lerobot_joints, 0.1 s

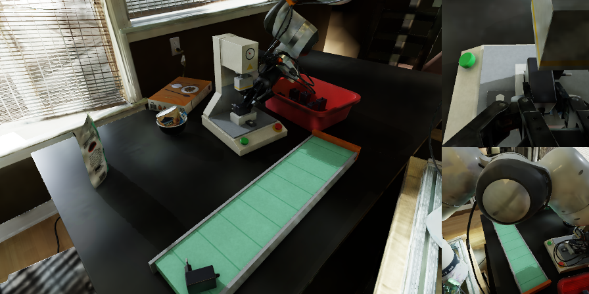R joints -30 54 -6 -82 56 107 46, 640 -220 107, 26 71 -65, 94 -35 0, 28. Camera 191 502 535, 51 -63 -59, -80 -60 -4
{"j1.pos": -29.6, "j2.pos": 54.0, "j3.pos": -6.0, "j4.pos": -81.5, "j5.pos": 56.3, "j6.pos": 107.3, "j7.pos": 45.9, "grip.pos": 32}

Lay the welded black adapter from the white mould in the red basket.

{"j1.pos": -30.0, "j2.pos": 49.2, "j3.pos": -6.9, "j4.pos": -86.0, "j5.pos": 55.1, "j6.pos": 105.6, "j7.pos": 45.1, "grip.pos": 1}
